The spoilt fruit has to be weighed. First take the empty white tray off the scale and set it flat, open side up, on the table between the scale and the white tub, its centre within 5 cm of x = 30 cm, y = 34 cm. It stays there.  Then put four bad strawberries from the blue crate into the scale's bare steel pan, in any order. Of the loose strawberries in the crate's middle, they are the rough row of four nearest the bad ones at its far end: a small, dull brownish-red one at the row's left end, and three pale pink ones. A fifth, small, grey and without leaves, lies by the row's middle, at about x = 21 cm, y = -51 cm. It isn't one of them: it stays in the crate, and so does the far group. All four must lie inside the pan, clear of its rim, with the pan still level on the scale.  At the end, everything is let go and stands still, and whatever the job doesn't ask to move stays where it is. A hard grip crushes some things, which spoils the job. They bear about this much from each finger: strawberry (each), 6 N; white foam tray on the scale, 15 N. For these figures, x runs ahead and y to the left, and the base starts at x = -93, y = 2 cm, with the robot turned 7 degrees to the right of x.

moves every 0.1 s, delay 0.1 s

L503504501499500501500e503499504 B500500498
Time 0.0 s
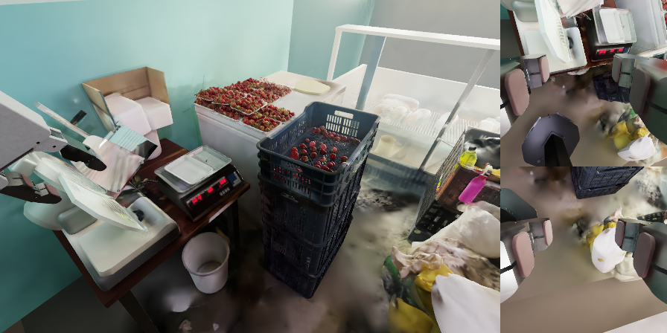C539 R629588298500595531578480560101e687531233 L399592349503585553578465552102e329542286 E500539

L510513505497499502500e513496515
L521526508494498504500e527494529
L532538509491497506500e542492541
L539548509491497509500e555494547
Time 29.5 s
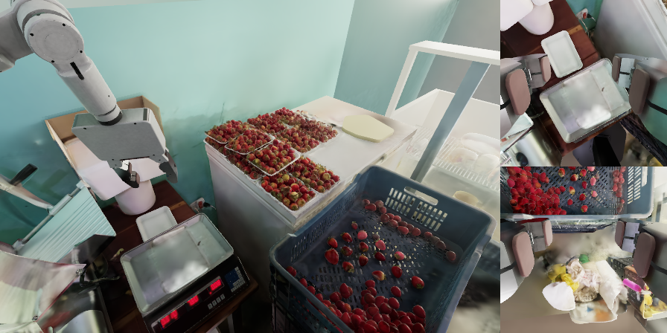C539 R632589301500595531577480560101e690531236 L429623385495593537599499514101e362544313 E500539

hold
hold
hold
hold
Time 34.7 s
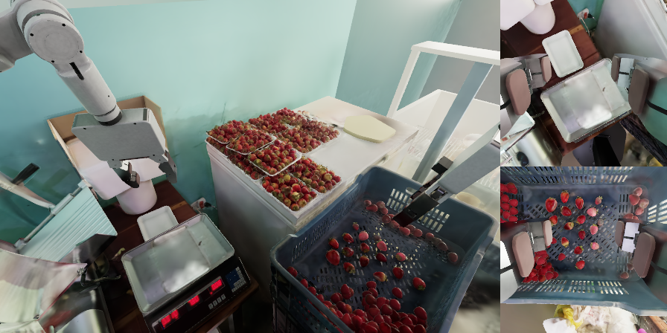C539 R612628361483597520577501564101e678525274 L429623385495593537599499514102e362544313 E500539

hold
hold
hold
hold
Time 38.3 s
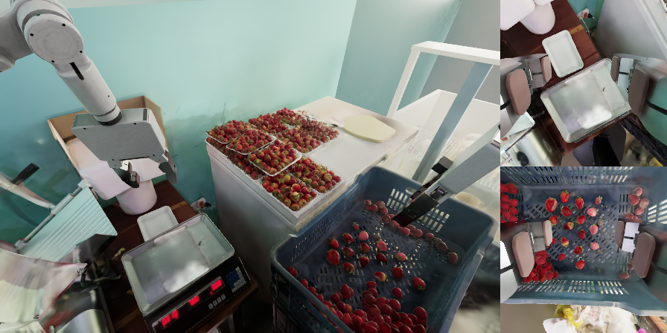C539 R612628361483597520577501564101e678525274 L429623385495593537599499514102e362544313 E500539

hold
hold
hold
hold
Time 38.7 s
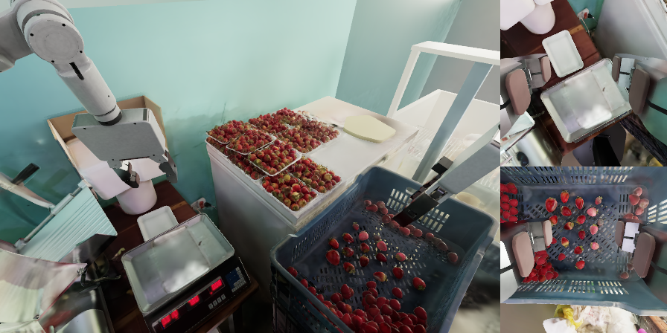C539 R612628361483597520577501564101e678525274 L429623385495593537599499514100e362544313 E500539

hold
hold
R501502502499501499500e497499504
R503507508497503499500e491498513
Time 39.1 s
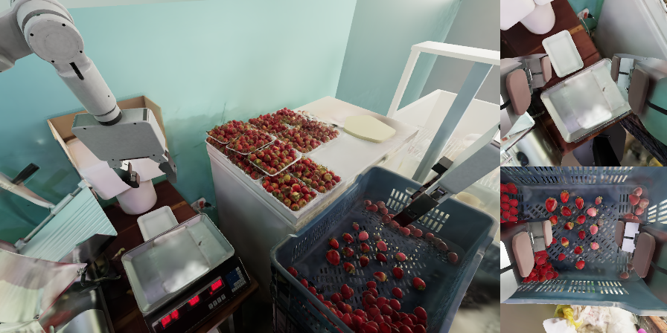C539 R612628362483597519577501564101e676525276 L429623385495593537599499514102e362544313 E500539

R504514516495505498500e484497524
R505521523494508496500e476498534
R504528527493510495500e468501542
R501534531492510495500e461506548
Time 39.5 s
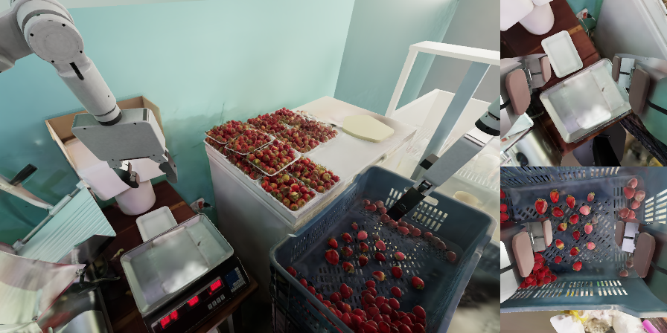C539 R614635371489599513584502554101e667525288 L429623385495593537599499514101e362544313 E500539

R498539532492511494500e455511551
R493543531493511494500e450517550
R487544529494510494500e448523546
R483544525495509494500e447527541
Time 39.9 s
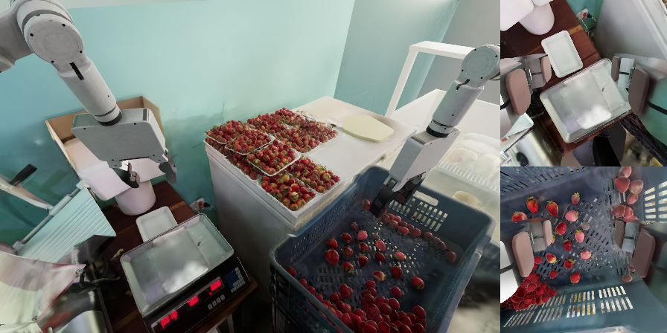C539 R612652385499600504592499540101e648531307 L429623385495593537599499514100e362544312 E500539

R479542520496508495500e449529535
R478538516497507496500e453529527
R478532512497505497500e459527521
R482524507498503498500e468521514
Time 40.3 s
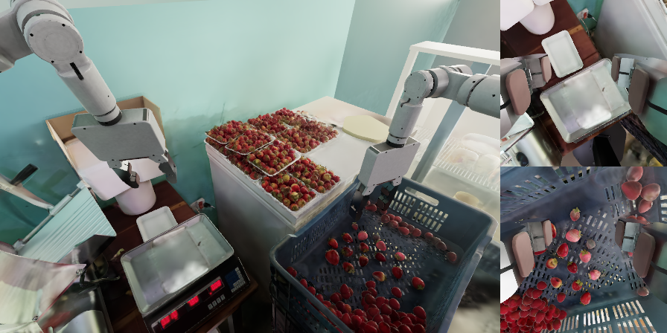C539 R604667392506600499595495530101e630541319 L429623385495593537599499514102e362544312 E500539

R488515504e482512507
R495506501e493505503
hold
hold
